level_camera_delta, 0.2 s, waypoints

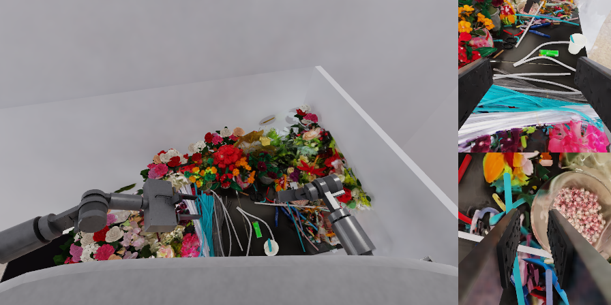R 267 901 490, 5 90 44, 99 -10 7, 21. L -135 716 350, 76 61 22, 27 0 -96, 68. Base. Camera 970, -1 77 64, 100 2 0

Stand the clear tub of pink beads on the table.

R500508506500500500494 L500500500500500500500 B500500500
